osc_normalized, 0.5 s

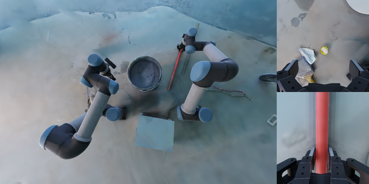R 679 -295 27, 0 0 -100, -32 -95 0, 20. L 326 391 300, -5 4 -100, -68 -73 0, 85. Camera 73 77 1118, 14 9 -99, 0 -100 -9

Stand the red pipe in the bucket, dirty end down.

[-0.005, 0.031, 0.545, 0.000, 0.000, 0.000, 1.00, 0.000, 0.000, 0.000, 0.000, 0.000, 0.000, -1.00]
